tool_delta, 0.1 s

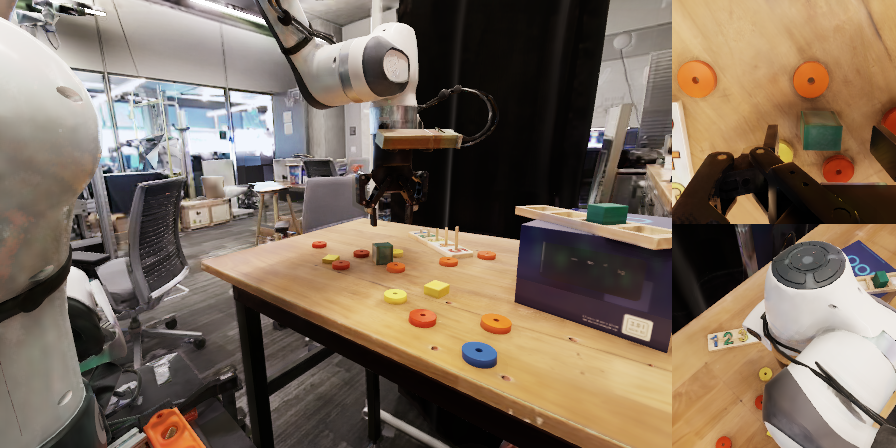R 105 141 641, 0 100 0, -98 0 -22, 66. Camera 232, -1 21 98, 100 3 0

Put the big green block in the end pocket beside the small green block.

R477506511500501501499
